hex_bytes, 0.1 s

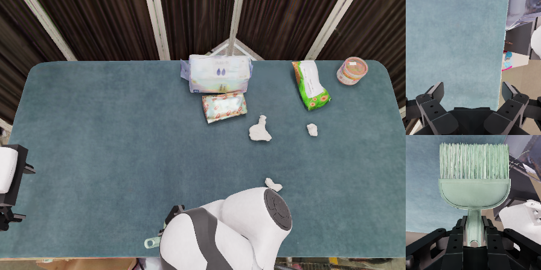R -84 674 2, -63 77 -14, 23 1 -97, 20. L -359 538 88, 1 100 -2, 4 -2 -100, 85. Camera 843, 0 93 38, 100 -1 0

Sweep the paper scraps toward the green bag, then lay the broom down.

86080182A7F97ED801FFE800800800800800800002
